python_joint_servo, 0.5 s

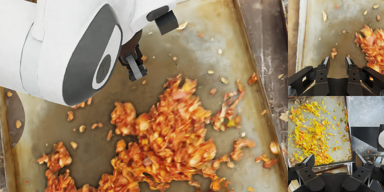R joints -1 -41 -1 -153 -1 112 45, 332 -285 324, 0 0 -100, -100 3 0, 85. L joints 3 23 -12 -129 10 153 2, 542 175 63, 3 -1 -100, -90 -44 -2, 33. Camera 284 34 754, 26 16 -95, 4 -99 -16
right.servo_j([-0.015, -0.711, -0.020, -2.666, -0.018, 1.960, 0.790])
right.gripper.move(0.085)
left.servo_j([0.054, 0.406, -0.209, -2.245, 0.170, 2.670, 0.036])
left.gripper.move(0.033)

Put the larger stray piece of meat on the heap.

left.servo_j([0.050, 0.506, -0.204, -2.152, 0.212, 2.639, 0.097])
